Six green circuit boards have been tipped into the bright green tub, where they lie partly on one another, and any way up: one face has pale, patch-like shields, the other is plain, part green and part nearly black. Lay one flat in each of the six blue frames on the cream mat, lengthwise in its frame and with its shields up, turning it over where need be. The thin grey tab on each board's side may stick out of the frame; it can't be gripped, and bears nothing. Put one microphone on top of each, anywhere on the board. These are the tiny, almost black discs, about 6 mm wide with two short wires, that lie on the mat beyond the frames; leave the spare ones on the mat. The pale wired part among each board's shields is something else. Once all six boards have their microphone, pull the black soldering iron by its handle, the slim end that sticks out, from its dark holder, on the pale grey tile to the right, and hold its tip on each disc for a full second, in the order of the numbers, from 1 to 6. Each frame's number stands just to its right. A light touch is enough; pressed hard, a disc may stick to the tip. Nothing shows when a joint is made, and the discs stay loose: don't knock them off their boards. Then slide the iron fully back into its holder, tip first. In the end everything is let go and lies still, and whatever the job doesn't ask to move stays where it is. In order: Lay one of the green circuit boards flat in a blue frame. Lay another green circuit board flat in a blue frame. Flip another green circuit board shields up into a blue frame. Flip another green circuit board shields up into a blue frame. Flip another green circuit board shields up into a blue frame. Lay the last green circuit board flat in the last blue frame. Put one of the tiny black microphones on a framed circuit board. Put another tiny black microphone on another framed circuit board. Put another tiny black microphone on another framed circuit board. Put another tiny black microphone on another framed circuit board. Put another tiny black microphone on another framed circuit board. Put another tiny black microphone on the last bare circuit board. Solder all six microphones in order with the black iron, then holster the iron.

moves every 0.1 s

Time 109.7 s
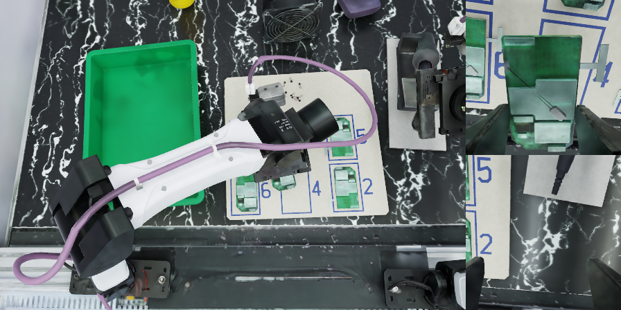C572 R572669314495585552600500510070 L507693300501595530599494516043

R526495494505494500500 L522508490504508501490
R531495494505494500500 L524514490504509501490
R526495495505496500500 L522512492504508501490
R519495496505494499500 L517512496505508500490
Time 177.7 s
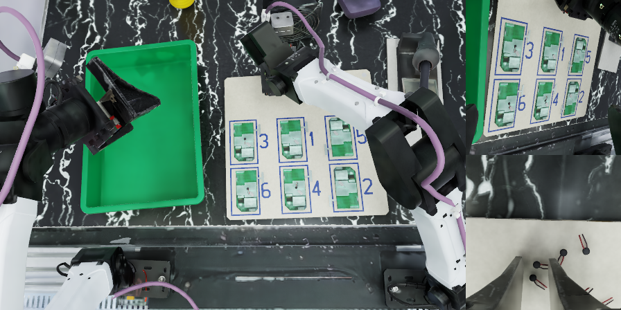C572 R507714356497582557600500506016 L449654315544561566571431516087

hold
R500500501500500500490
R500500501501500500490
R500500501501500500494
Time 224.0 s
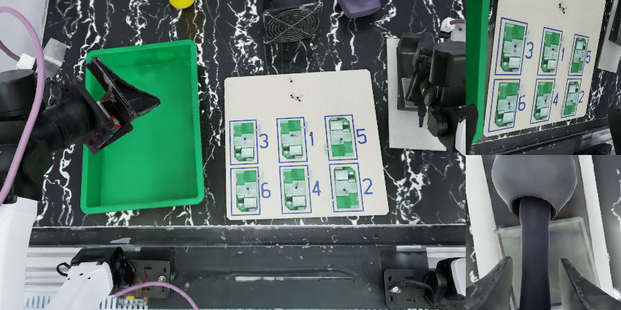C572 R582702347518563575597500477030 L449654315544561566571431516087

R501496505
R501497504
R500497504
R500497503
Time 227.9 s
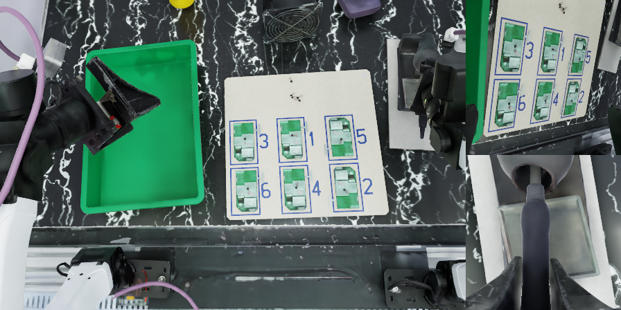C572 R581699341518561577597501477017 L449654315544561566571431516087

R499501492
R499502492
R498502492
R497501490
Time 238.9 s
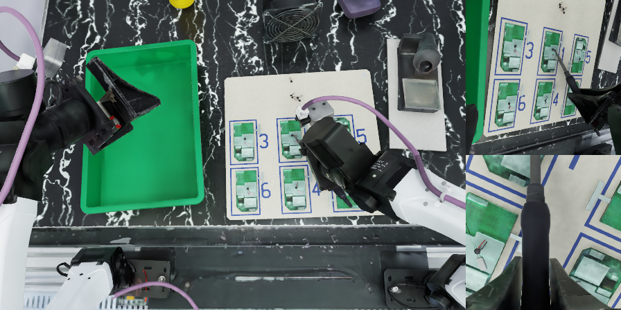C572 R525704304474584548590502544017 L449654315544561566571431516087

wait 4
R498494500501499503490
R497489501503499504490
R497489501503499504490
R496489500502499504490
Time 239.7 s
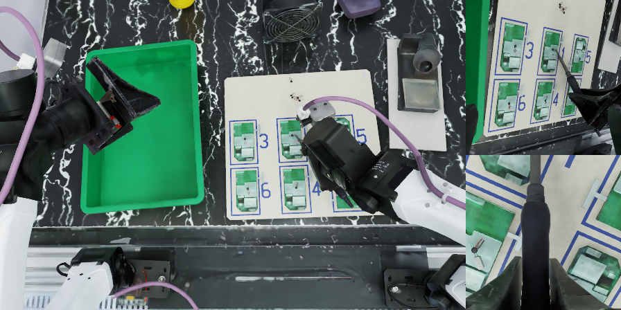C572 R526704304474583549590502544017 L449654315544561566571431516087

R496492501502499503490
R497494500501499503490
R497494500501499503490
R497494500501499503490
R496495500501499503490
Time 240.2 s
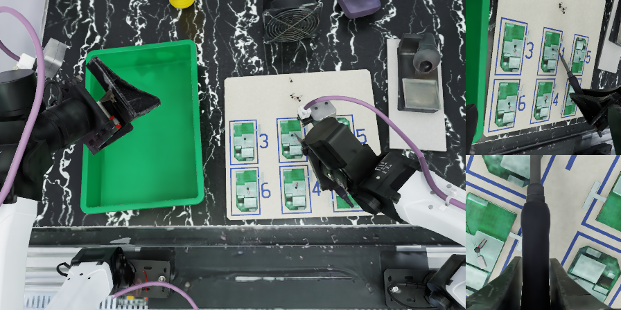C572 R525703304473582550590503544017 L449654315544561566571431516087

R497496500
R498499500
hold
hold
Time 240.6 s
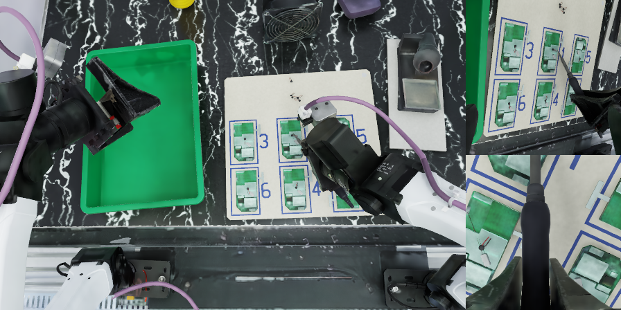C572 R525702303472582549589504545017 L449654315544561566571431516087

R499499501
R499498502
R499499502
R500500504502495496490
R502502505504490493490
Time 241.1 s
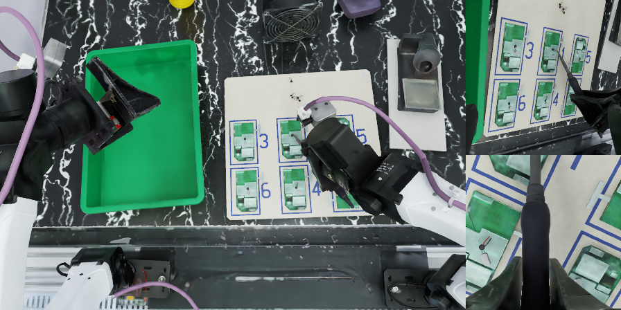C572 R525702303471582549589503546017 L449654315544561566571431516087

R502505504503490492490
R502508503501493493490
R501508502499496495490
R501507502499498496490
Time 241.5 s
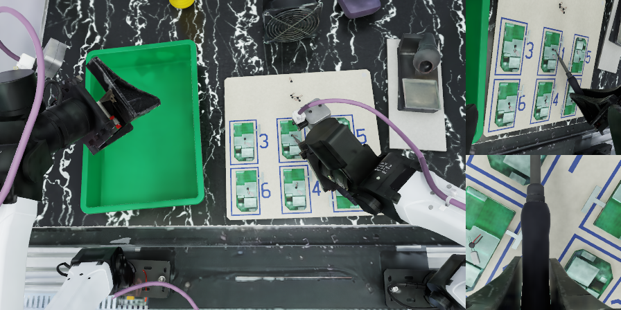C572 R526703304472583549585498552017 L449654315544561566571431516087

R500505502
R500503502
R499503502
R500503502
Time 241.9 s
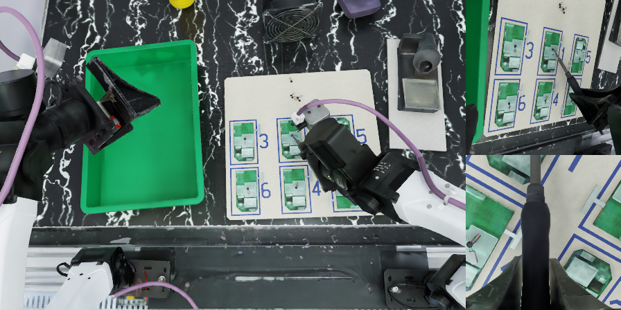C572 R526704304472583548585498553017 L449654315544561566571431516087

R499503502
R499500502
R499499502
R499499502
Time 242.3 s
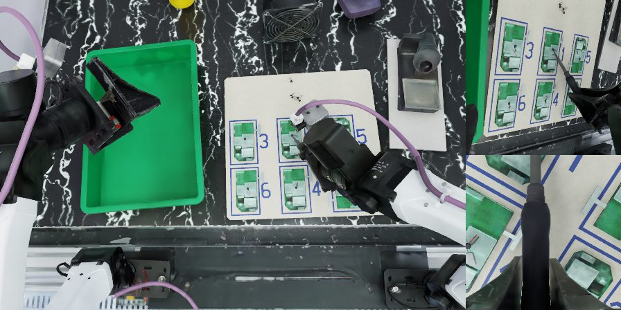C572 R526705304473583548585497553017 L449654315544561566571431516087

R500499502
R500499502
R500498501
hold
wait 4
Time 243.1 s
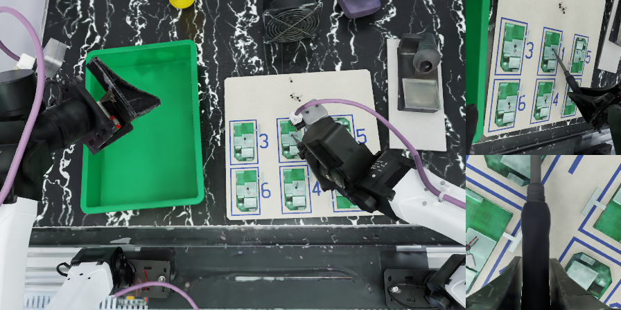C572 R526705304473584548585497553017 L449654315544561566571431516087

R500500500
R500501500
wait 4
R500503499499500500490
R501504499
R500504499
R500503499
R500503499
R500503499
R500503499
R500503499
R501503499
R501503498
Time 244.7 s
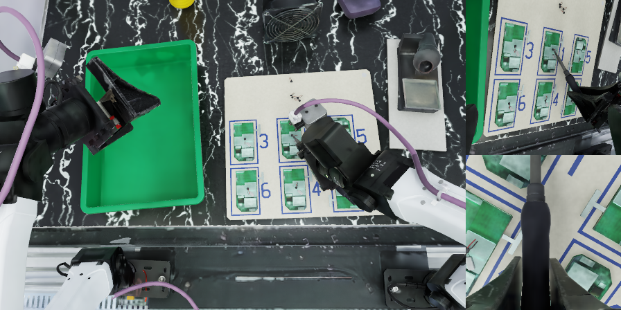C572 R526705304473584548585497553017 L449654315544561566571431516087

R501502498
R501502498
R501502498
R501502498
R501502498
R501502498
R501502498
R501502498
R501502498
R501502498
R501501498
R502501498
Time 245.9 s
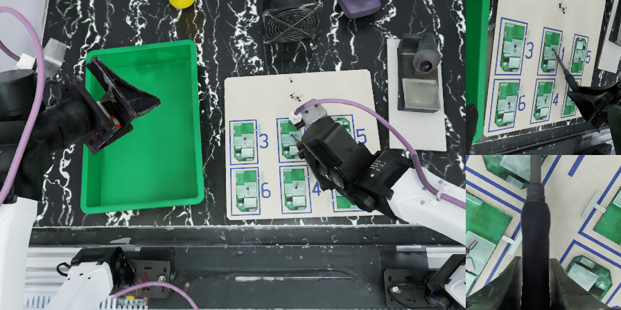C572 R526705305473583548585497553017 L449654315544561566571431516087

R502501498
R502501498
R502501498
R502501498
R502501498
R501495499500500500490
R500490500502500501490
R500490500
R499491501
R498492502
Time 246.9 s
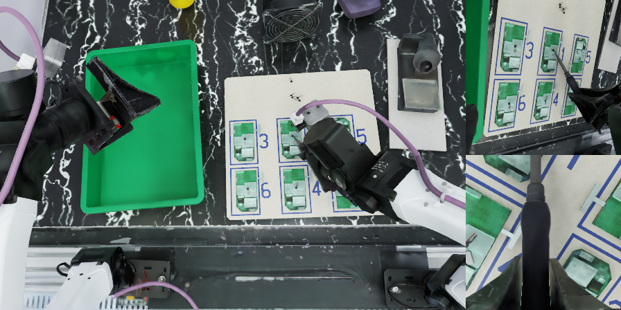C572 R526705304473584548585497553017 L449654315544561566571431516087

R497492503502500502490
R496492504503500502490
R496492504503500502490
R496492504502500502490
R497493504
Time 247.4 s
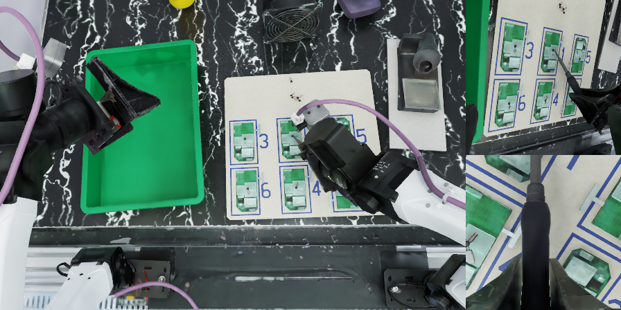C572 R526704304473583548585497553017 L449654315544561566571431516087

R497495503
R497495503
R497496503
R497496503
R497496503
R497496503
R497496503
R497496503
R497497503
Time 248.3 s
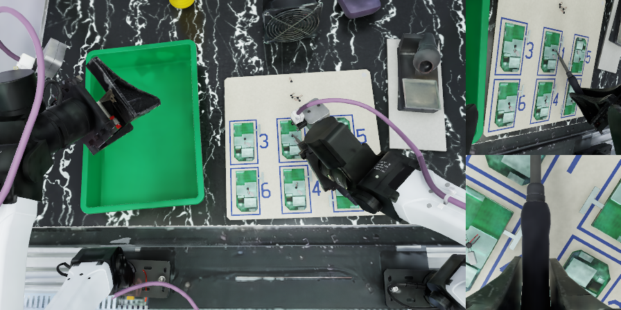C572 R526703304472583549585497553017 L449654315544561566571431516087

R499498502
R500500501
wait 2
R502502498
R504503497
R504503497
R504503497
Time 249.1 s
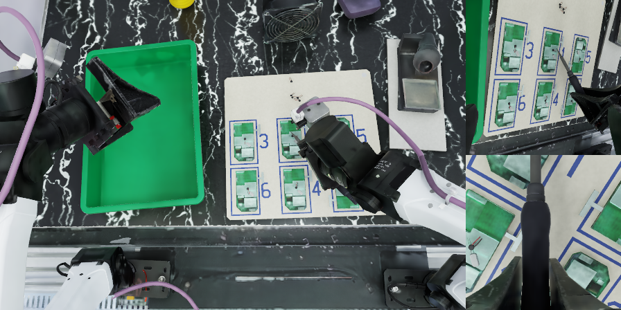C572 R525702305472582549585498553017 L449654315544561566571431516087

R504504496
R504505496
R504506496
R504507496
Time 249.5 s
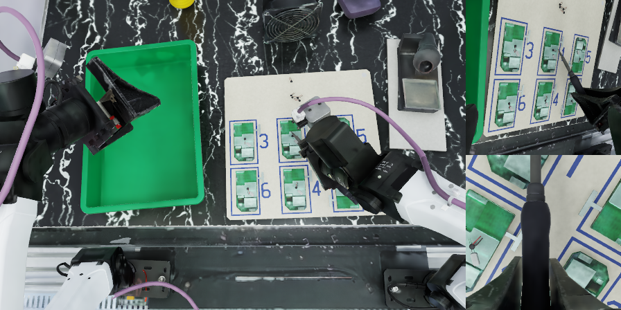C572 R526702304471582549585498553017 L449654315544561566571431516087

R503506497
R501504498
R500501500
hold
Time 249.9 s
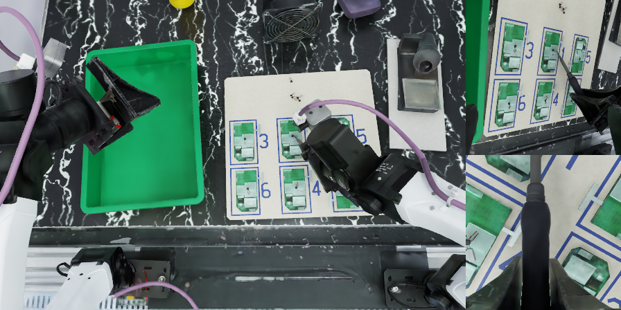C572 R526703303472583549585498553017 L449654315544561566571431516087

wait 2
R500501500500499499490
R500502500
R501505500499499498490
R501508499498499497490
R501508499498499497490
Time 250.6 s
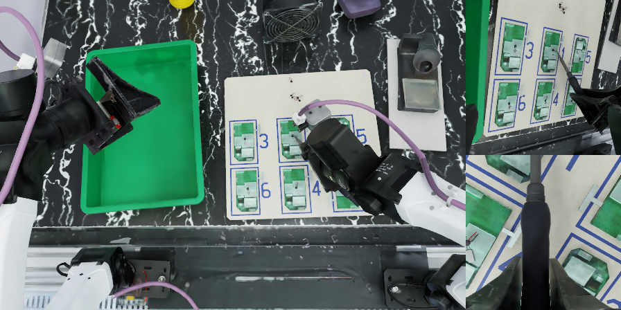C572 R526704304472583549585497553017 L449654315544561566571431516087

R501508499498500497490
R501506499
R501504499
R501504500
R501504500
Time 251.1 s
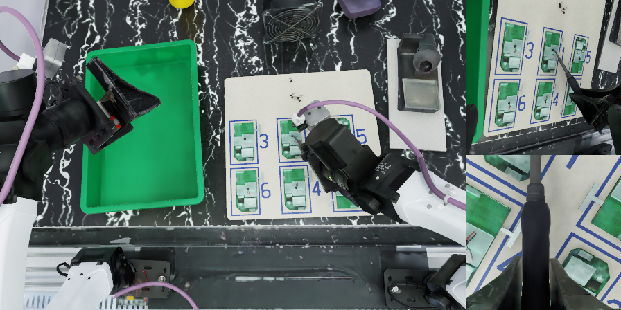C572 R527705303473583548584497553017 L449654315544561566571431516087

R500504500
hold
hold
hold
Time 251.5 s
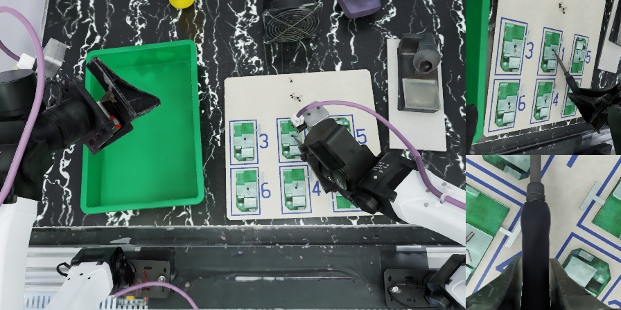C572 R527705303473584547584497553017 L449654315544561566571431516087

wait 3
R501498501
R501498501
R501498501
R500498501
hold
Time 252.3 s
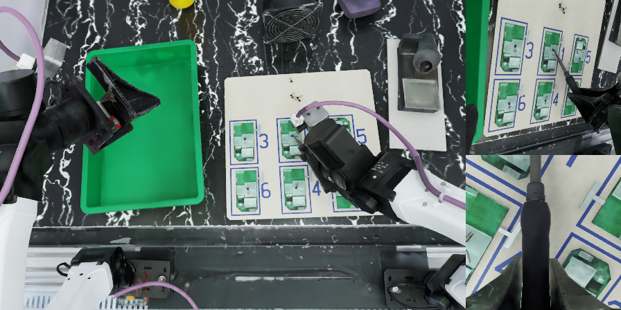C572 R527706303474584547585496553017 L449654315544561566571431516087

R500498501
hold
hold
R498498500
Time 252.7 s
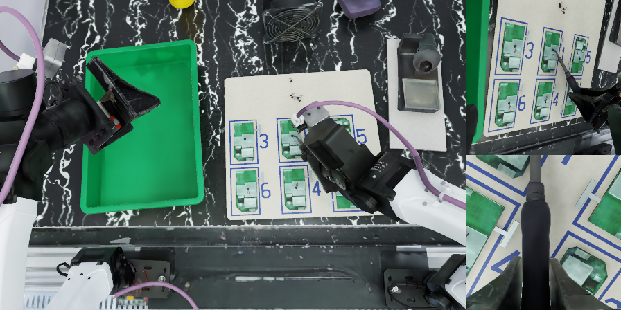C572 R528706303475585547585495553017 L449654315544561566571431516087

R498498500
R498498500
R498498500
R498498500
R498499500
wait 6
R498494501501499502490
R497489502503499504490
R497489502503500503490
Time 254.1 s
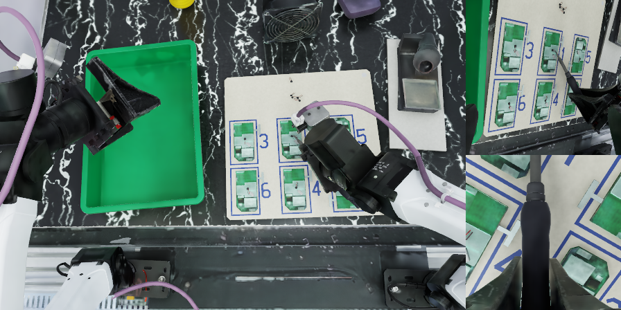C572 R527704303474584548585496553017 L449654315544561566571431516087

R497492502503500502490
R499497501
hold
hold
R500499502
hold
R500499502
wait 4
